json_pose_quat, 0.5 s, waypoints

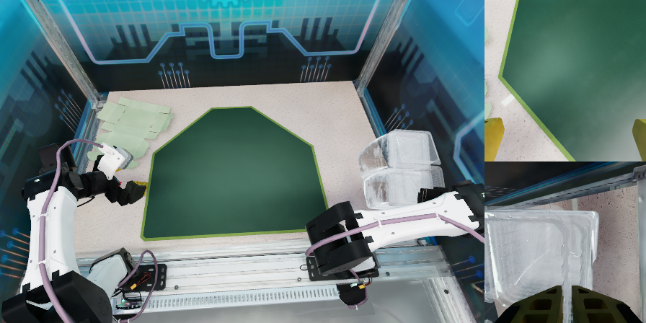R 106 -476 202, 54 -24 -80, -81 9 -58, 5. L 240 276 183, 54 -54 -65, -70 -71 0, 92. Camera -136 -6 824, 53 -3 -85, -6 -100 0
{"right": {"position": [0.106, -0.476, 0.202], "rotation": [0.139, -0.613, 0.726, -0.280], "gripper": 0.005}, "left": {"position": [0.240, 0.276, 0.183], "rotation": [0.161, 0.839, -0.345, 0.388], "gripper": 0.092}}

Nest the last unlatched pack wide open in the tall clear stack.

{"right": {"position": [0.109, -0.478, 0.193], "rotation": [0.138, -0.615, 0.730, -0.263], "gripper": 0.000}, "left": {"rotation": [0.162, 0.839, -0.344, 0.388], "gripper": 0.093}}
